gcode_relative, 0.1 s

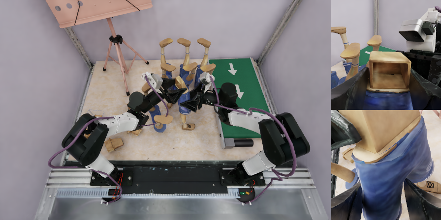R 316 -42 200, 27 96 1, 92 -25 -29, 59. L 338 -21 285, 49 -81 34, -87 -49 7, 57. Camera -117 19 860, 50 3 -87, 0 -100 -4

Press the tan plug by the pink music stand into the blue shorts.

T1 G91 G1 X0.3 Y-0.4 Z-0.1 A0.0 B0.1 C-0.1 S18.1
T2 G91 G1 X0.0 Y0.0 Z0.0 A0.0 B0.0 C0.0 S16.3
